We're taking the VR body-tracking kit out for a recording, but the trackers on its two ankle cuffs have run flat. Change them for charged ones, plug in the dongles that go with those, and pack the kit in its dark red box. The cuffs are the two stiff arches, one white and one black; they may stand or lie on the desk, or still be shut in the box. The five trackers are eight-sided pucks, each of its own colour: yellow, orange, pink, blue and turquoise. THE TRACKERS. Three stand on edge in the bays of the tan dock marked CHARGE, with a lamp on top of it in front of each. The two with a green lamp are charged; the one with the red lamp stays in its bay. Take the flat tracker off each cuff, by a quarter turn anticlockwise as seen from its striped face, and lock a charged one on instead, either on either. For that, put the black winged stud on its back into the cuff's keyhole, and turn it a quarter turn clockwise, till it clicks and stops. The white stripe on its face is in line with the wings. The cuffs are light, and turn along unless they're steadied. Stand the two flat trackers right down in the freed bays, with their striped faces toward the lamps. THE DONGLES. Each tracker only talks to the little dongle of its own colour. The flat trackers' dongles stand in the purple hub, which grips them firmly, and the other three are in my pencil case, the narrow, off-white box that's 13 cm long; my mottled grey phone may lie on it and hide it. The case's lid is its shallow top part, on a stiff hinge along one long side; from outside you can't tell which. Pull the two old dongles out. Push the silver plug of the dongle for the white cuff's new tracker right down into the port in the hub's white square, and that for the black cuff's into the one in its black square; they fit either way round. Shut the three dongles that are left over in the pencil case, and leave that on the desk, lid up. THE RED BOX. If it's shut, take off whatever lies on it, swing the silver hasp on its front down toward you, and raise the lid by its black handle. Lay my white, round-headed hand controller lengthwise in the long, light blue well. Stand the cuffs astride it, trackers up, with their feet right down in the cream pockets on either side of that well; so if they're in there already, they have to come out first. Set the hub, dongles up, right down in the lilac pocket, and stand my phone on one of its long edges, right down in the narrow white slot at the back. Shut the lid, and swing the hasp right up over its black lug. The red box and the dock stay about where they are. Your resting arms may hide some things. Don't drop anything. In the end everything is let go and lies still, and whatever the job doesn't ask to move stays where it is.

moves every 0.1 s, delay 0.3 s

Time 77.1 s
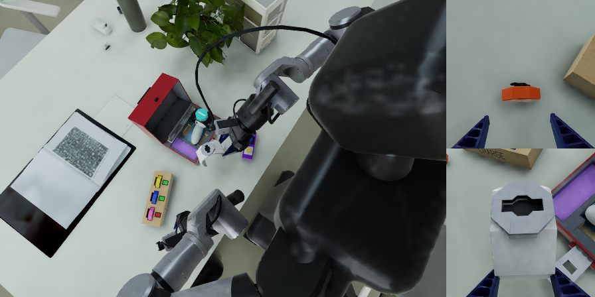C574 R504704302444573460463522590048e593639369 L468716228443577471454500589060e476627203

L489514495
L488515494
L490512494
L492509494
L495505496500500501460
